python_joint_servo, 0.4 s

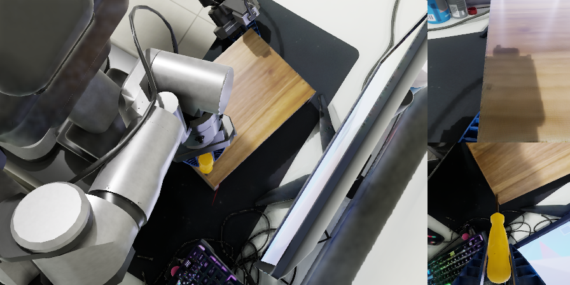R joints -122 -33 94 -112 81 -75 55, 295 -3 267, 18 -14 -97, 65 76 1, 27. L joints 36 19 6 -94 -57 -32 23, 239 317 16, 86 -24 -45, -27 -96 -1, 13. Camera 385 -123 1209, -10 16 -98, 85 52 0
right.servo_j([-2.133, -0.583, 1.641, -1.959, 1.413, -1.306, 0.955])
right.gripper.move(0.027)
left.servo_j([0.624, 0.332, 0.106, -1.637, -1.000, -0.560, 0.409])
left.gripper.move(0.013)

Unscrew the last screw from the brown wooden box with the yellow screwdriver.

right.servo_j([-2.097, -0.613, 1.617, -2.010, 1.472, -1.308, 0.843])
right.gripper.move(0.000)
left.gripper.move(0.000)
